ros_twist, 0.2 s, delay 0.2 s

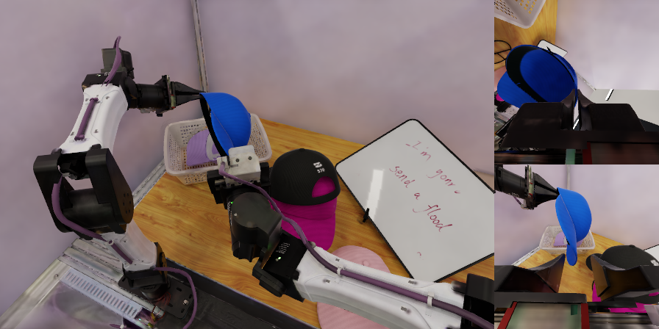R 222 169 300, 85 53 5, 52 -85 8, 56. L 366 346 361, 77 -54 -34, 58 35 74, 2. Camera -121 -4 732, 62 28 -73, 41 -91 -1

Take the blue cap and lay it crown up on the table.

right_twist: {linear: {x: 0.023, y: 0.017, z: 0.001}, angular: {x: 0.00, y: 0.00, z: 0.00}}
right_gripper: {position: 0.055}
left_twist: {linear: {x: 0.000, y: 0.002, z: -0.001}, angular: {x: 0.01, y: 0.00, z: 0.01}}
left_gripper: {position: 0.000}
